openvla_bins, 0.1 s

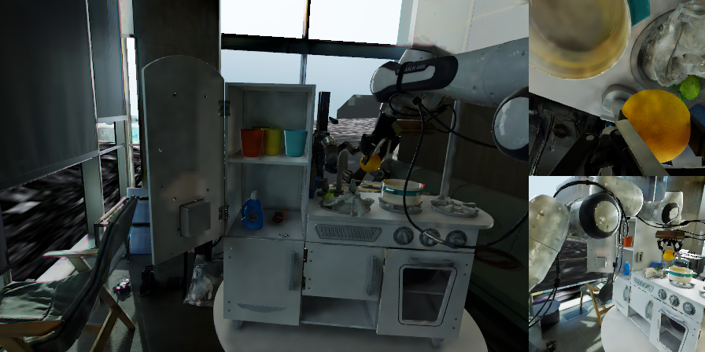R 345 -46 987, -19 82 54, -91 5 -40, 53. Camera 313, 3 -97 -22

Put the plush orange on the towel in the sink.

118 130 133 130 134 130 36
